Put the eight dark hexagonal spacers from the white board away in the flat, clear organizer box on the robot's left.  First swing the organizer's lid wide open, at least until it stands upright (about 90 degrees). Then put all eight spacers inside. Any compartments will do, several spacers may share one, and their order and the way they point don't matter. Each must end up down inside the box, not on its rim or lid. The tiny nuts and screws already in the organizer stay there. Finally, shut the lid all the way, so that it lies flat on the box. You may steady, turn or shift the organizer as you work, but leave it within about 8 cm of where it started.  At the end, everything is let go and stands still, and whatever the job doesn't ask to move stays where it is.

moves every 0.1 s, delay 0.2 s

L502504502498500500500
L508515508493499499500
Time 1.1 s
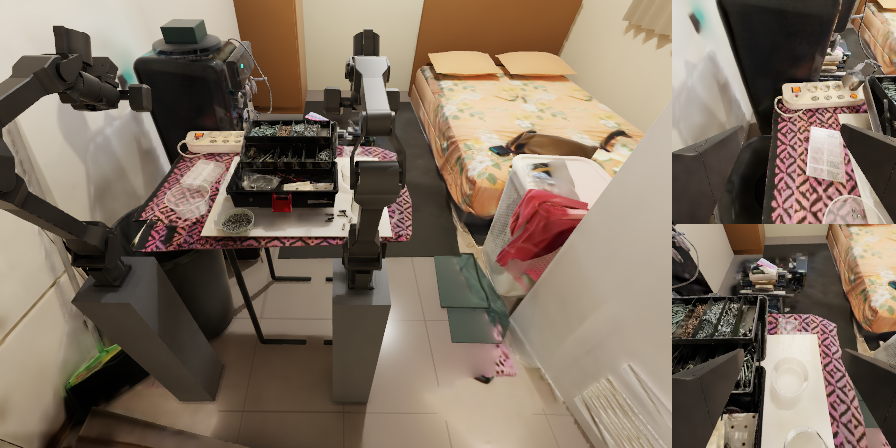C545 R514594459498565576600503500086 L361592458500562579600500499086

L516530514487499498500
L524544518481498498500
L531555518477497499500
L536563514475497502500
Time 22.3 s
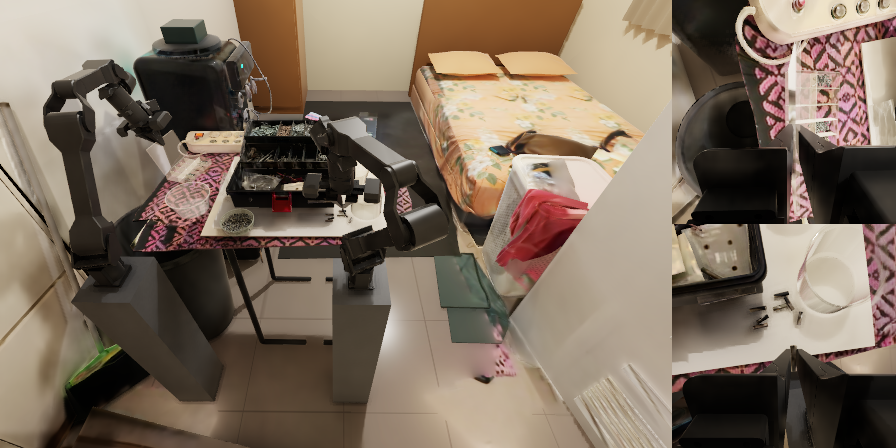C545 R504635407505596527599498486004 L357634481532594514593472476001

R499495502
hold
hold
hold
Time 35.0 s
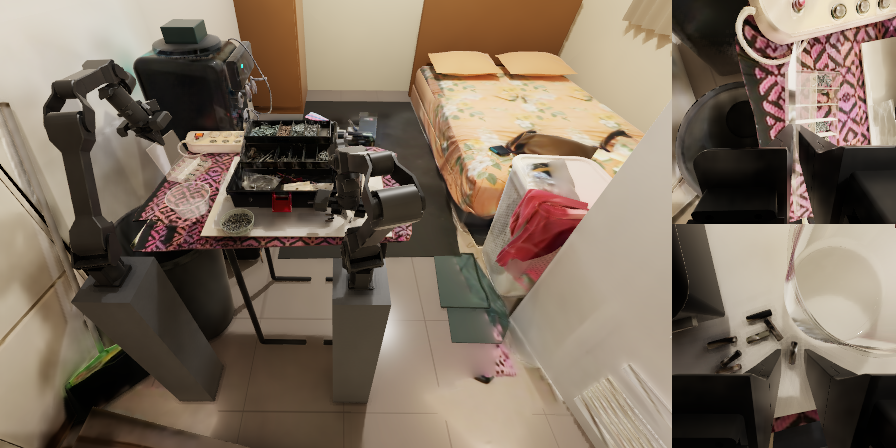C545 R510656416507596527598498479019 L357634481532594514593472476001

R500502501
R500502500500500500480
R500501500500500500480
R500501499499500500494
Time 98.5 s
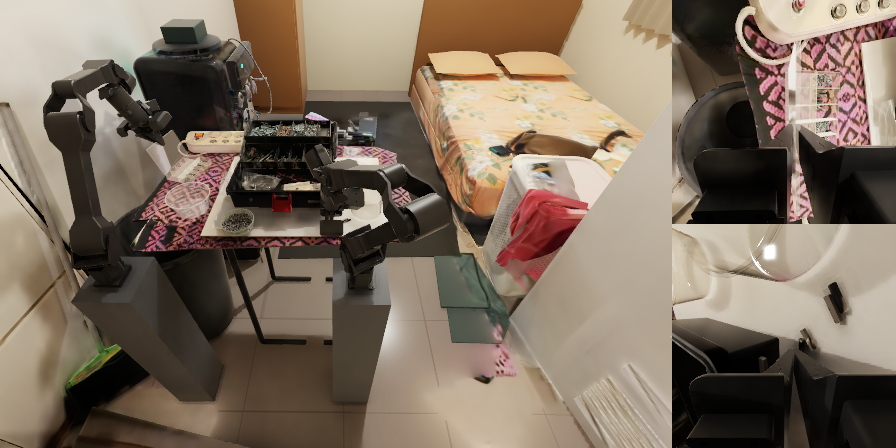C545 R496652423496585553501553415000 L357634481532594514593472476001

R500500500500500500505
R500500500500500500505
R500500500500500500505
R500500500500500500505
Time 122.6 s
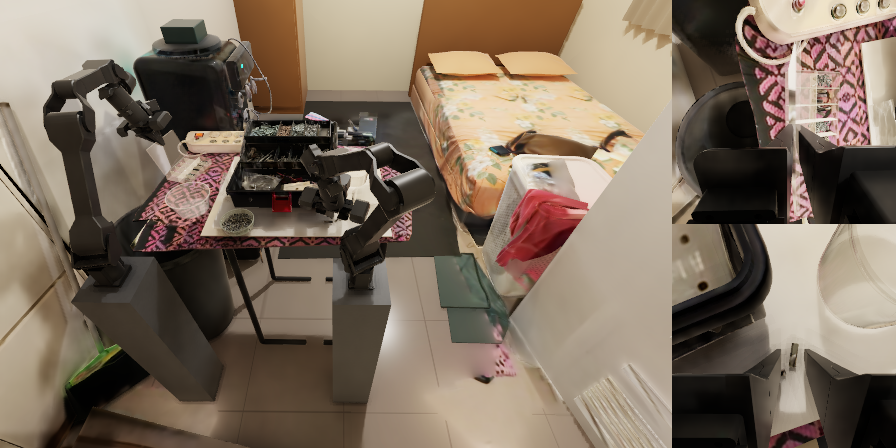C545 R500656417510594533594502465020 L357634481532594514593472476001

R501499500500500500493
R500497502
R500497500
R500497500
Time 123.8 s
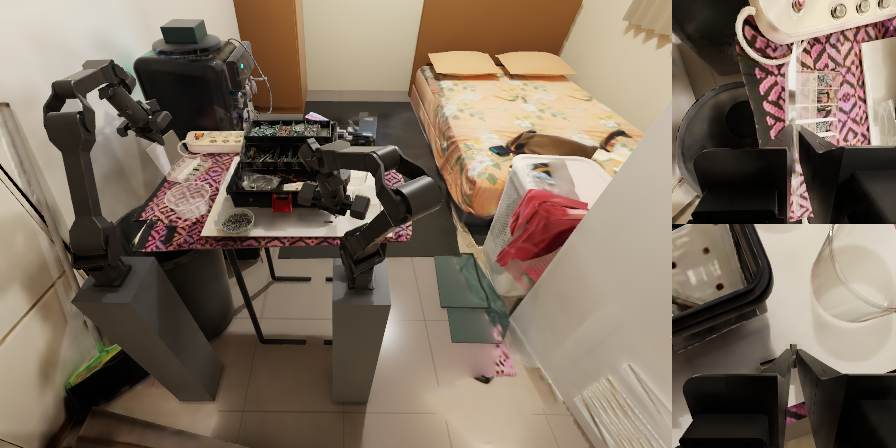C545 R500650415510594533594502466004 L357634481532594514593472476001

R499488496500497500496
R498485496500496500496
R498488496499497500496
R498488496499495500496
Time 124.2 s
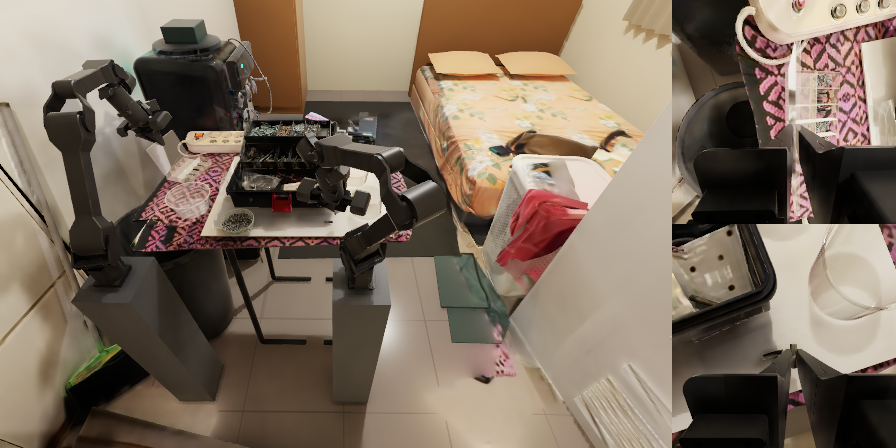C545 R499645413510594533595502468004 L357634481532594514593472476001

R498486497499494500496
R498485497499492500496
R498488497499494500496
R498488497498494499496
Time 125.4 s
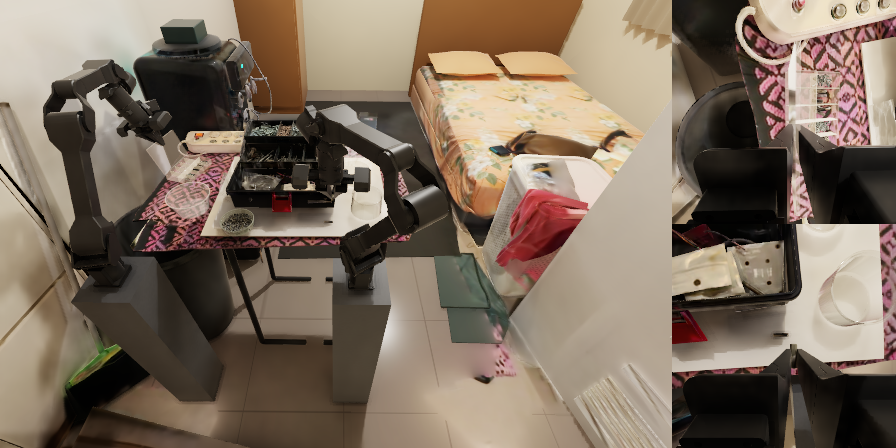C545 R497630410502596528600500495004 L357634481532594514593472476001

R497489502498491499496
R498494501499496500496
hold
hold
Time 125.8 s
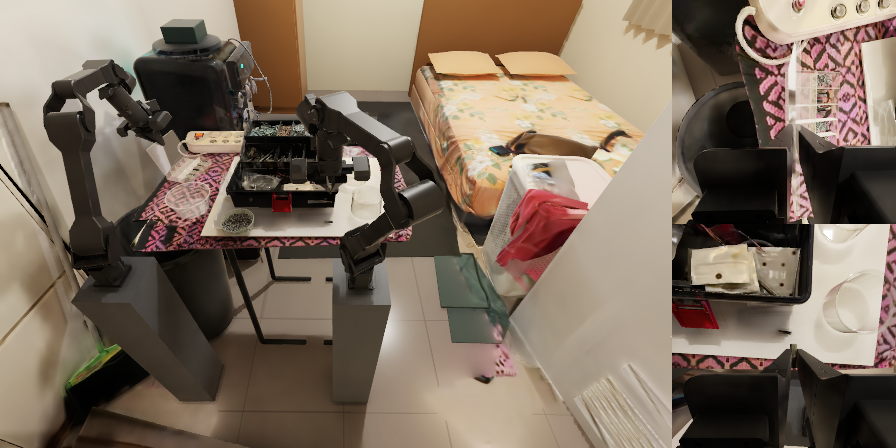C545 R496625411499597526600499507004 L357634481532594514593472476001

hold
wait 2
R498500502
R491497510501497501496
R482492520503493502496
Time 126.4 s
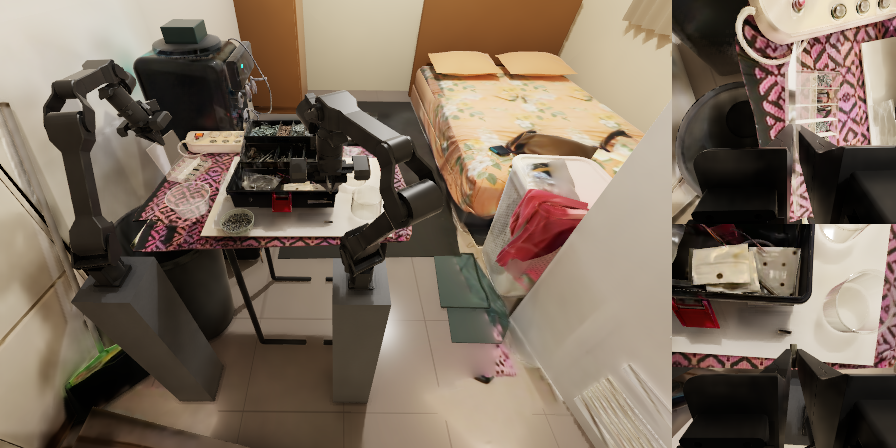C545 R495625411499597525600499507004 L357634481532594514593472476001

R471488530505490503496
R462486539507487503496
R454486547508485504496
R445486552510483504496
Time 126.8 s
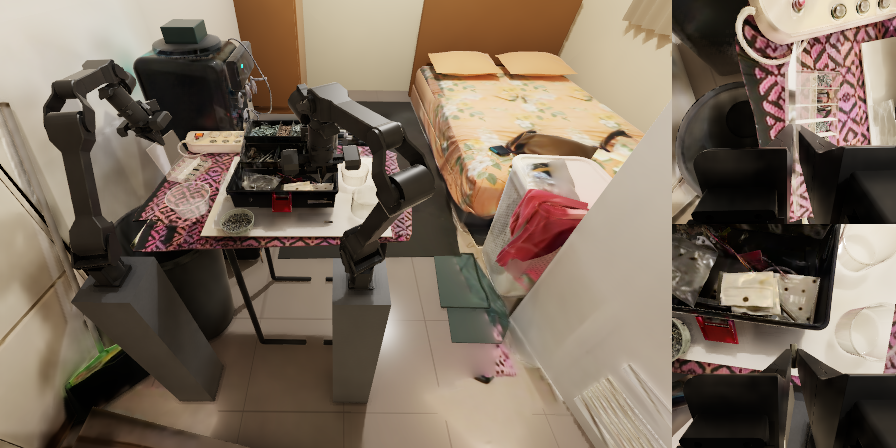C545 R487622420493595530599502517004 L357634481532594514593472476001

R437488556511481504496
R430491557512479504496
R425495558513479505496
R419499555514478505496
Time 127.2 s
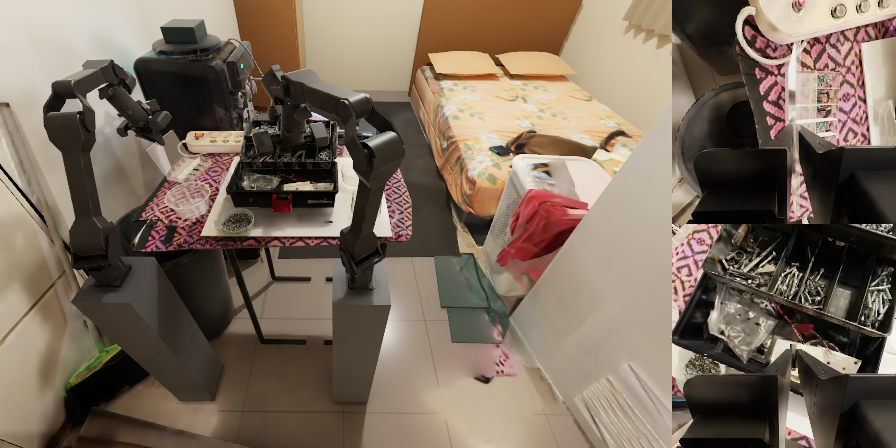C545 R464618441479590538591503541004 L357634481532594514593472476001

R417504552515478504496
R417510547516479504496
R419515540516480504496
R423517533515481504496
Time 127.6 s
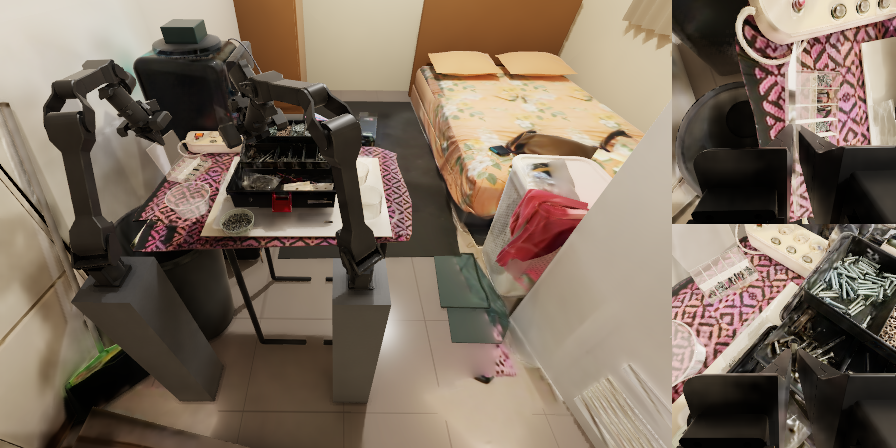C545 R432621462461580545575499567004 L357634481532594514593472476001

R429519526515482504496
R435522519515483503496
R443522514514486503496
R453519509512488503496
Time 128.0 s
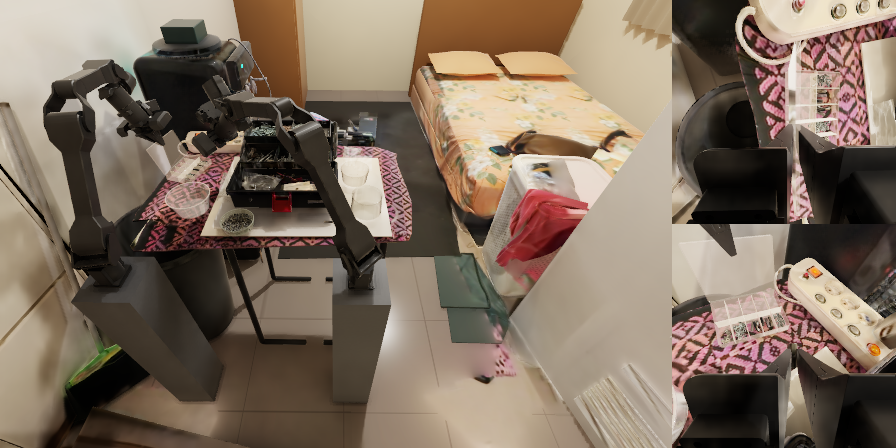C545 R402630474444568547555488583004 L357634481532594514593472476001

R463517505509490502496
R474513503507493502496
R485508501504496501496
R494503501
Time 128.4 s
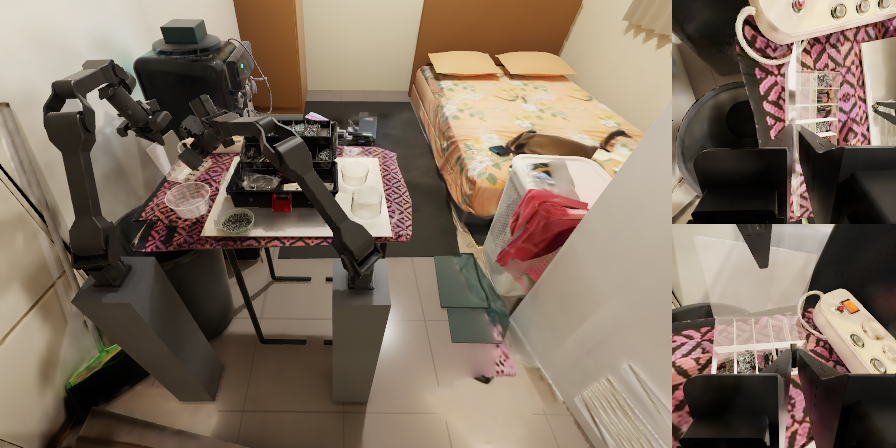C545 R384638477434559546541478588004 L357634481532594514593472476001

hold
hold
hold
hold
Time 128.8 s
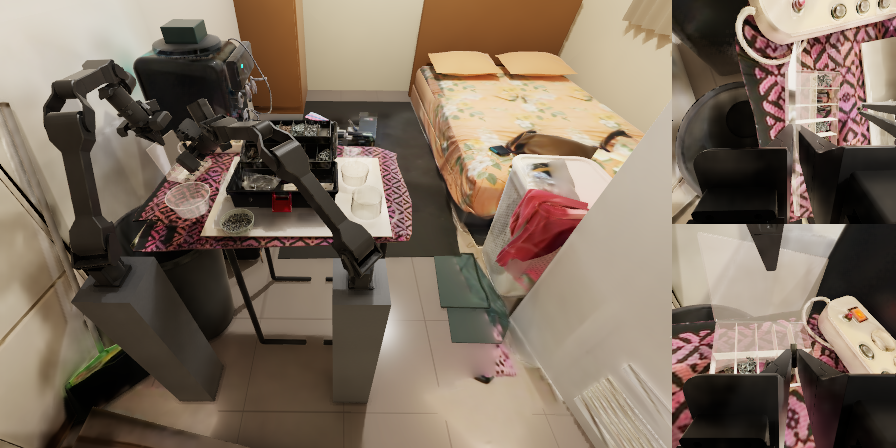C545 R381640477432557546540476589004 L357634481532594514593472476001

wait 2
R498504502
R498509504
R497511506
R498512506
R498510506
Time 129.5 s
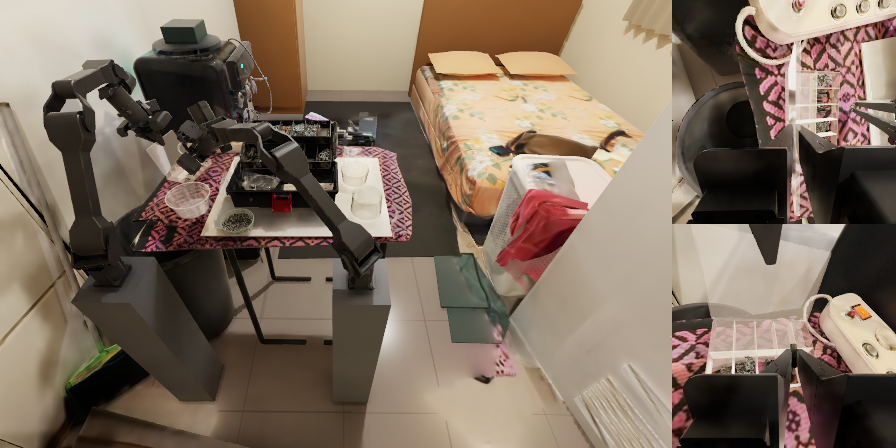C545 R381642478432557546539476589004 L357634481532594514593472476001

R498510506
R498511506
R499511505
R500507503
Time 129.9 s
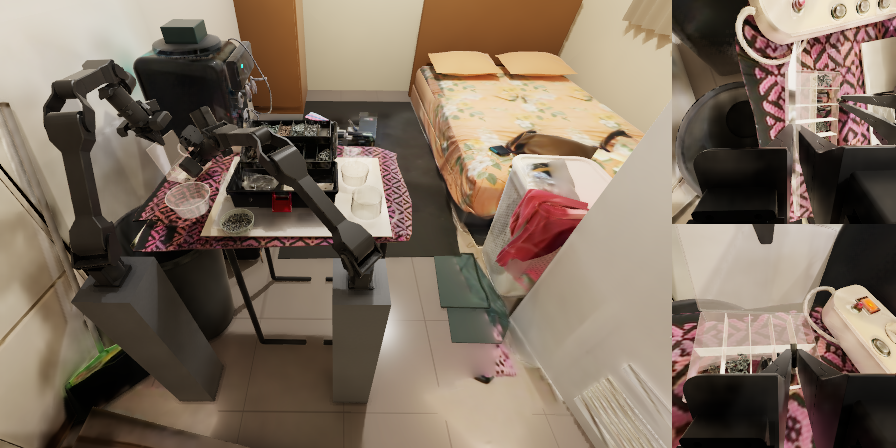C545 R380647480432557546539476589004 L357634481532594514593472476001

R500503502
hold
R500502501
R500500501501500500514
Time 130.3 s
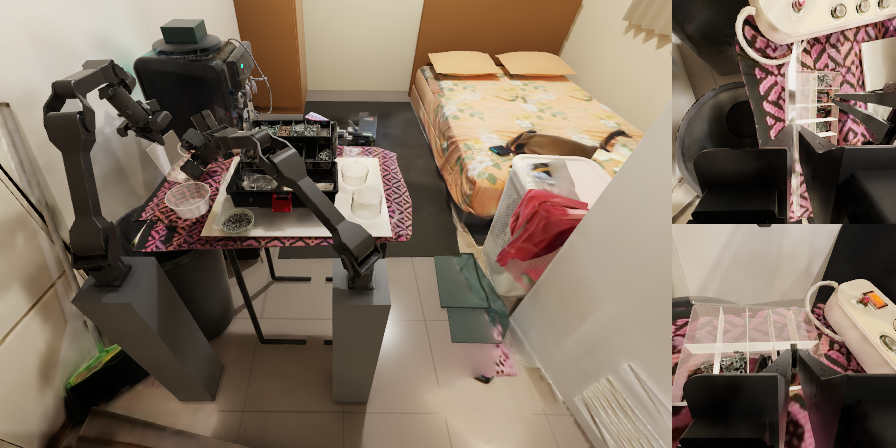C545 R380650481432557546539476589004 L357634481532594514593472476001

R500499501501500500513
R500499500500500500512
R501498501
R501493499
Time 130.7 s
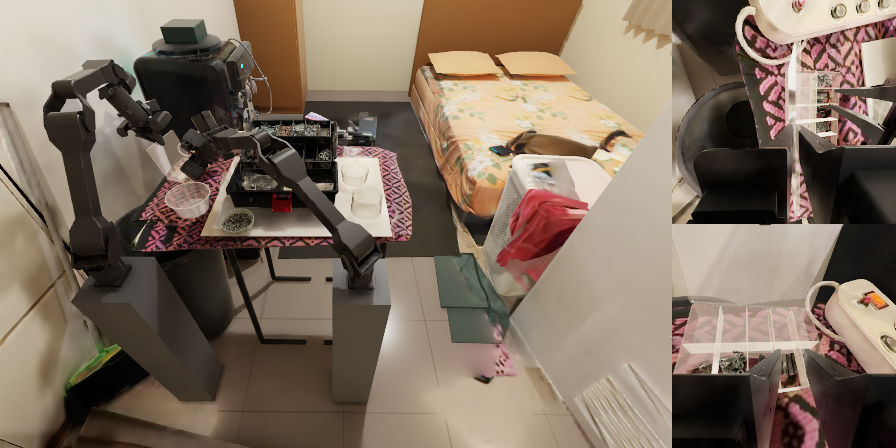C545 R380650481432557546539476589018 L357634481532594514593472476001

R502488497
R502490496
R502490496
R502490494
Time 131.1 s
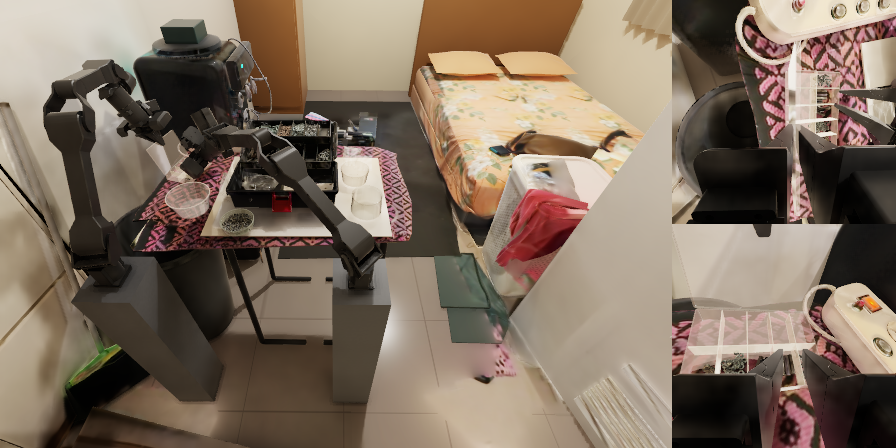C545 R380647481432557546539476589016 L357634481532594514593472476001

R502489495
R502489494
R503488493
R503490494
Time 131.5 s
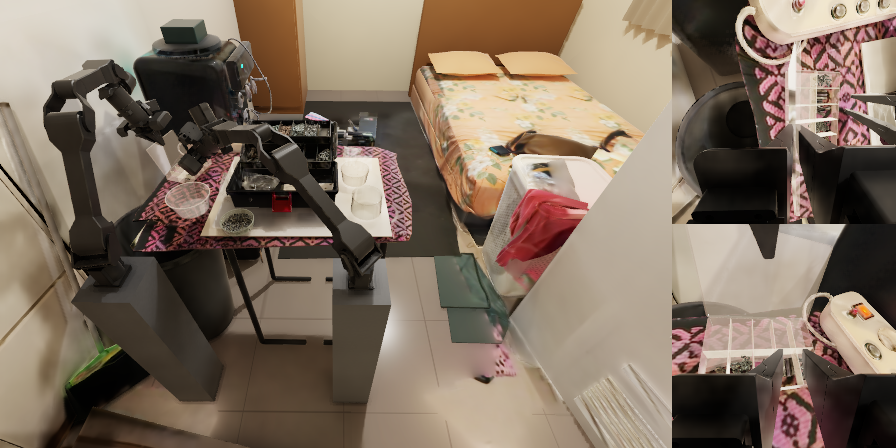C545 R381643479432557546539476589016 L357634481532594514593472476001

R501495495
R500499498
hold
hold
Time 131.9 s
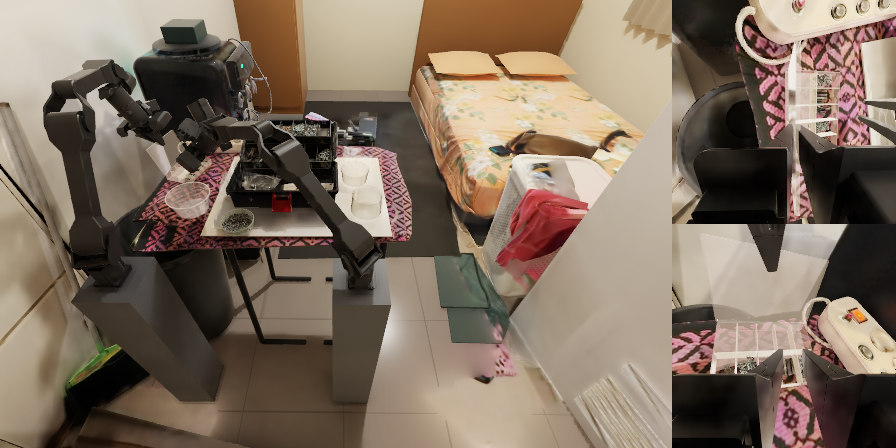C545 R381639477432557546539475589016 L357634481532594514593472476001

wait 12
R503499501
R510495500498502499500
R522491500496504498500
R534485500494506497500
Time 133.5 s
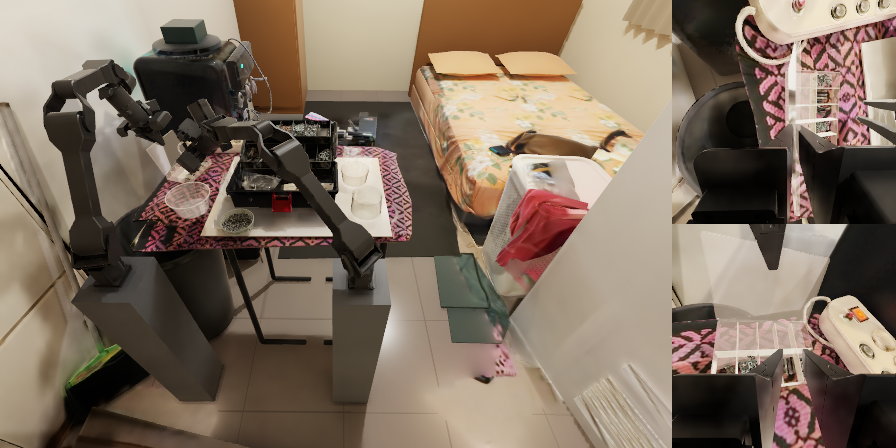C545 R382640477432558545539476589016 L357634481532594514593472476001

R544483497492508495500
R554482493490510494500
R564481487489511494500
R571481481488512493500
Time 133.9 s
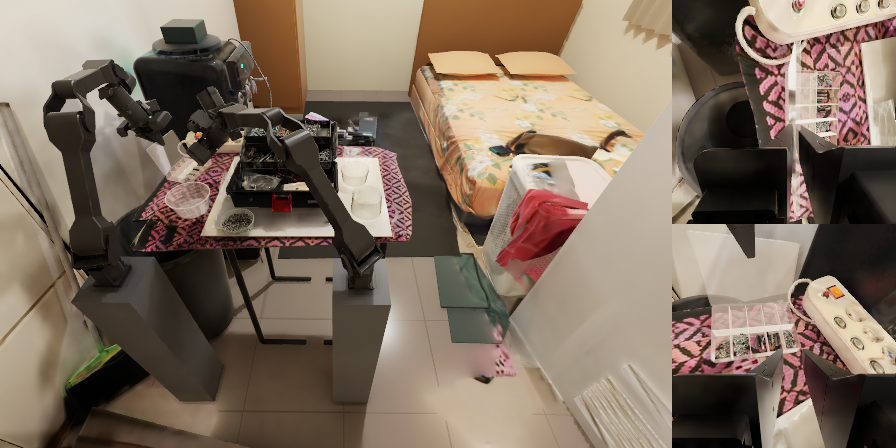C545 R397633476440566546546481587016 L357634481532594514593472476001

R577484474486513493500
R581485465486514493500
R583489458486515493500
R583494451485515492500
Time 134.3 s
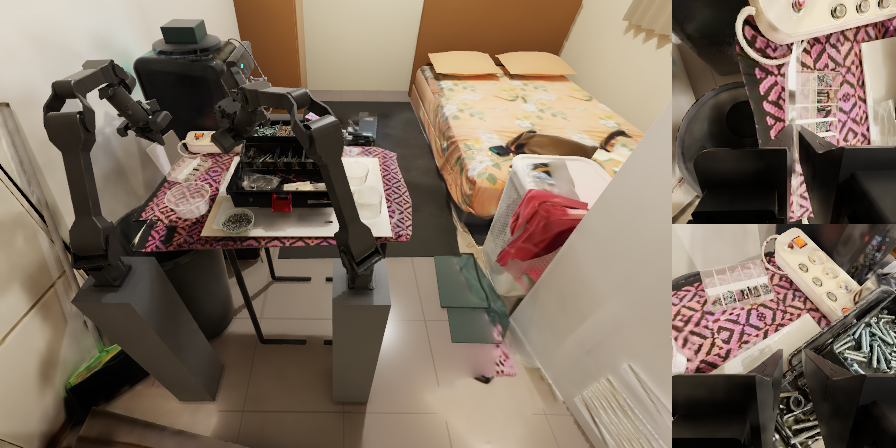C545 R426625468455578543560490580016 L357634481532594514593472476001

R580497446486515493500
R576501441486515493500
R570505439487514493500
R563508439487513494500
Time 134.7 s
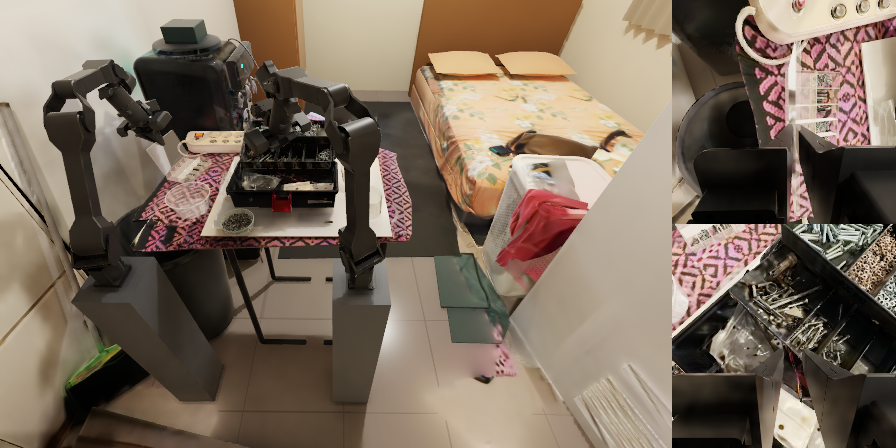C545 R459620449473590534575497566016 L357634481532594514593472476001

R555511442488512495500
R547513447490511495500
R538512453491510495500
R529510462493508497500
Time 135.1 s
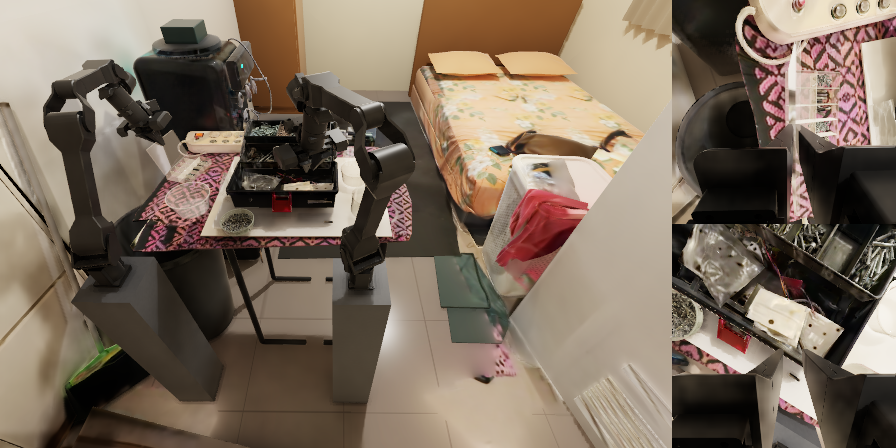C545 R484623425486596523585500552016 L357634481532594514593472476001

R521508471495506498500
R512505483497503499500
R504502493
hold
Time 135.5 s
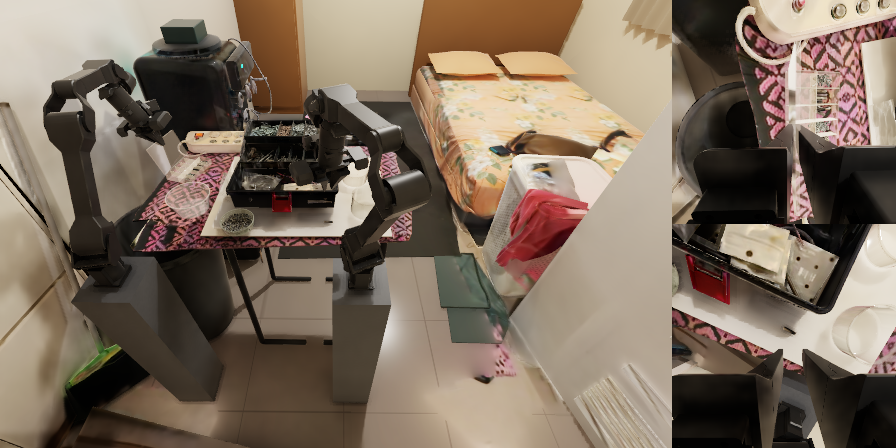C545 R495626411492599515590500543016 L357634481532594514593472476001

hold
hold
hold
hold
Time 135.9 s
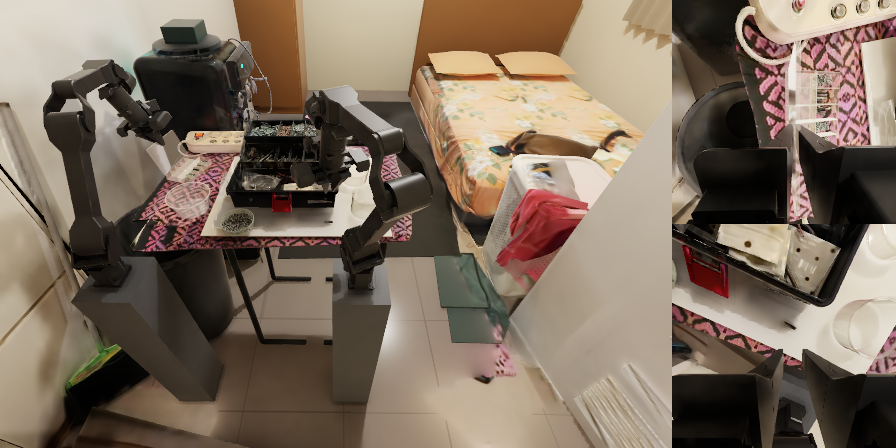C545 R495626410493599515591501542016 L357634481532594514593472476001

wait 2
R500501501501499500500
R500505502501496500500
R499510503500491500500
R499515504501486500500
R499519504502482501500
R499522504502480501500
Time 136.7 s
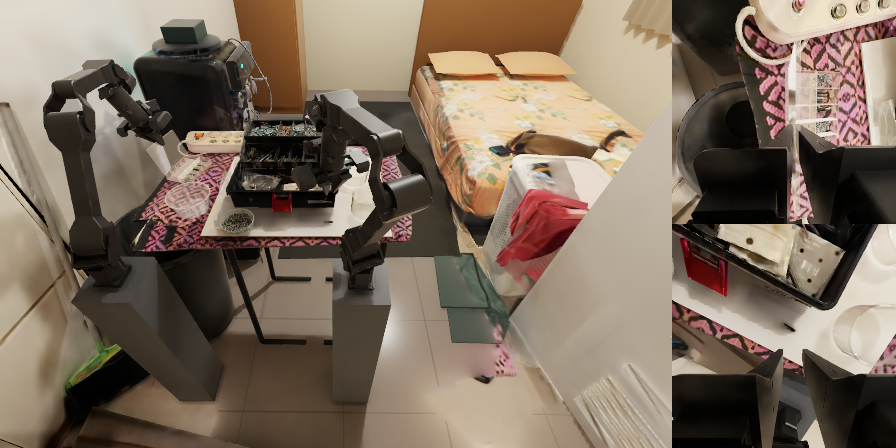C545 R495629411491599515587500549016 L357634481532594514593472476001

R499523504503479501500
R499524504504478500500
R500524503505477500500
R500524502505477501500
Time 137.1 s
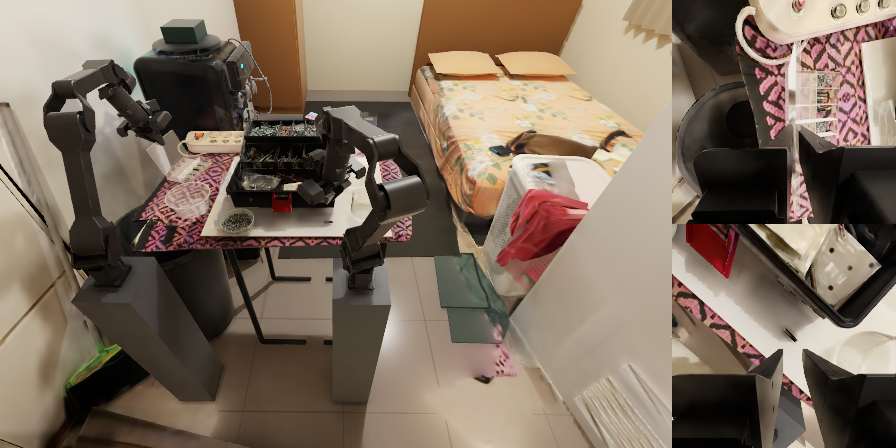C545 R495638412485598514570500571016 L357634481532594514593472476001

R500522501505479501500
R500519501505481501500
R501516500504485500500
R501512499503489500500
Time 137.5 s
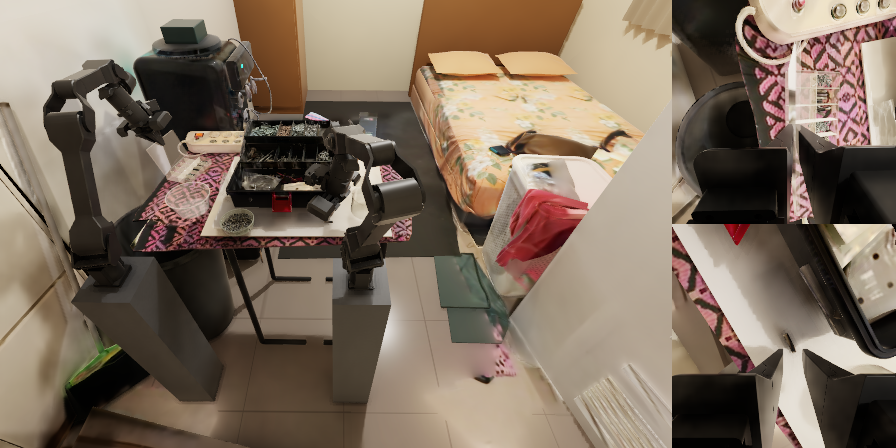C545 R495647413478597515546497589016 L357634481532594514593472476001

R500507500502493500500
R500503500501497500500
hold
hold
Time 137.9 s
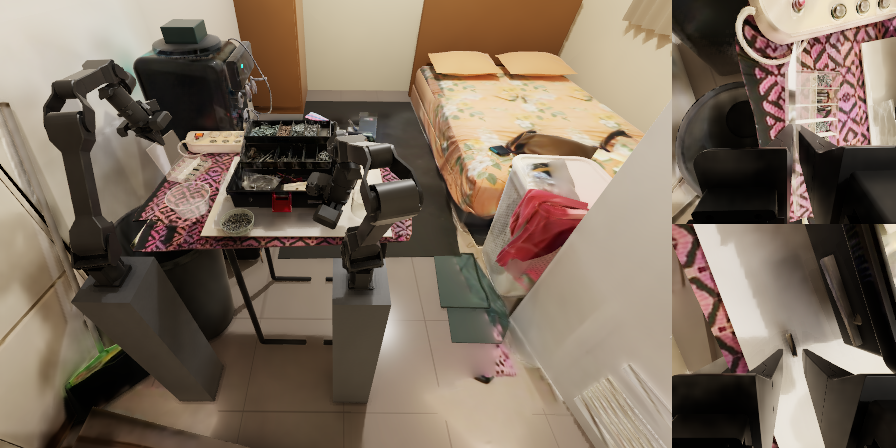C545 R496651412476596515533494594016 L357634481532594514593472476001

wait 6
R499504501
R499508502500498500500
R498510502
R498510501
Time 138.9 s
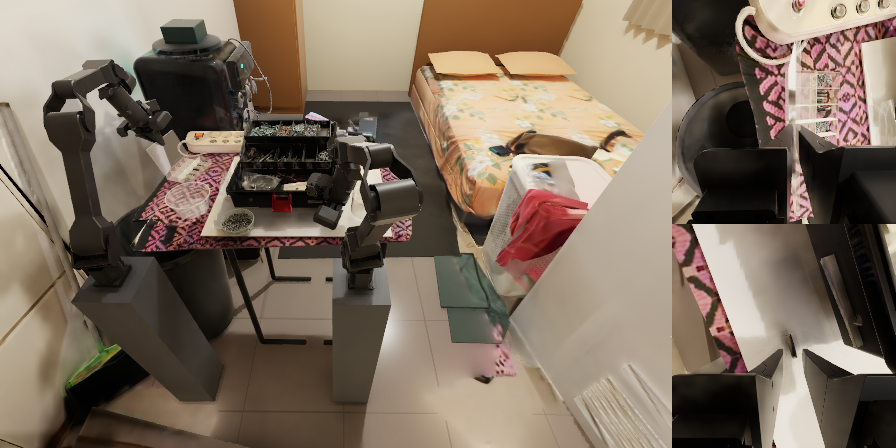C545 R495652413475596515532493594016 L357634481532594514593472476001

R498508501
R498507501
R499505501
R499504501
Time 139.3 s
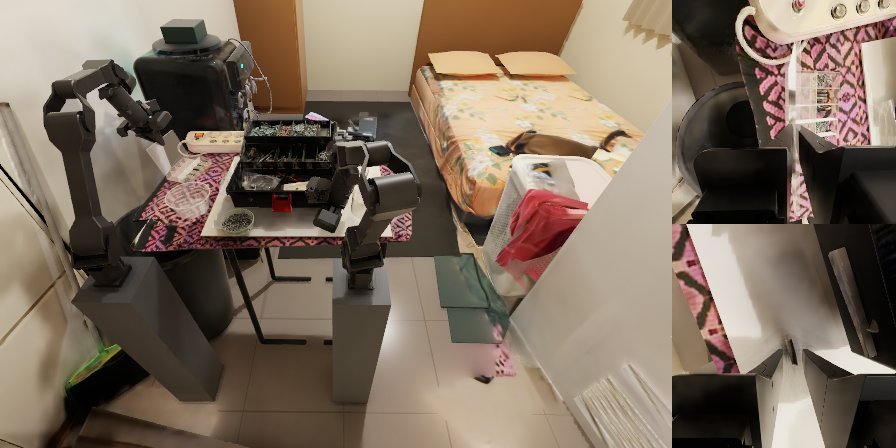C545 R495655413475596515531493595016 L357634481532594514593472476001

R499503500
R500502500
R500502500500499500483
R500502499500499500483
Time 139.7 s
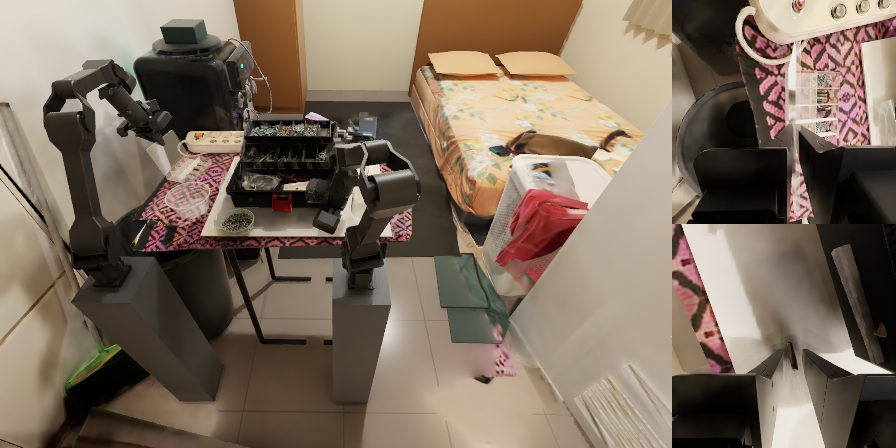C545 R494656414475596515531493595016 L357634481532594514593472476001

R500501499499500500495
hold
hold
R500500499
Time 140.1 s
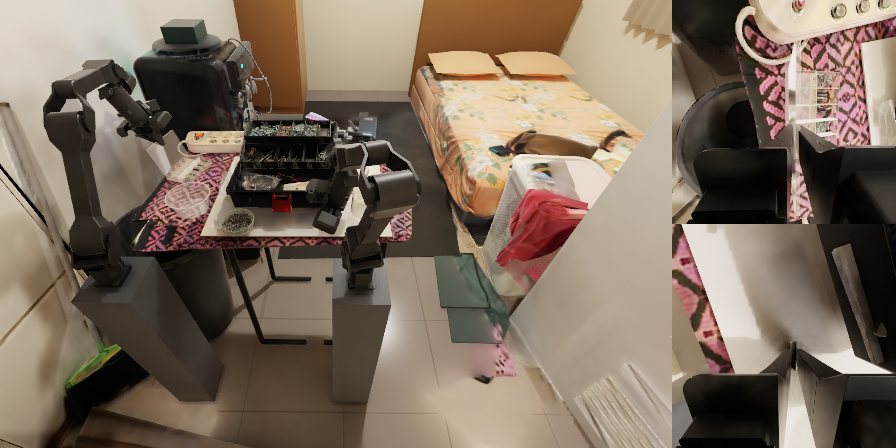C545 R494656414475596515530493595004 L357634481532594514593472476001

R501494498
R503488498
R502491499
R502491498
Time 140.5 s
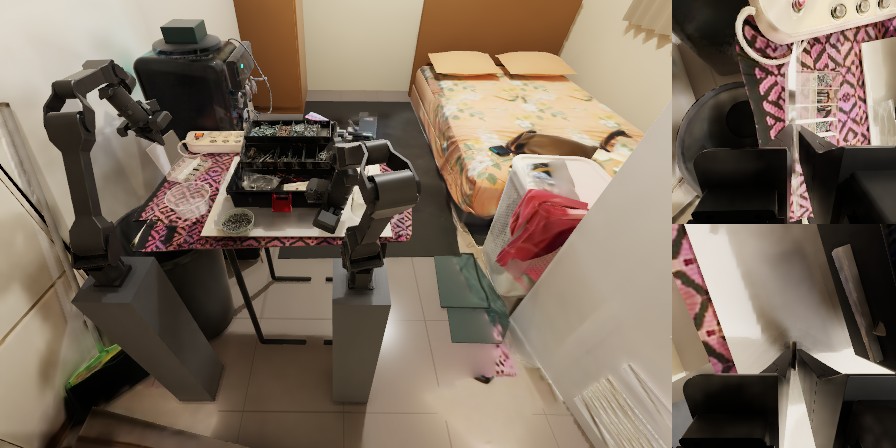C545 R495655413475596514531494595004 L357634481532594514593472476001

R502488498
R502484498
R502489499
R501490498
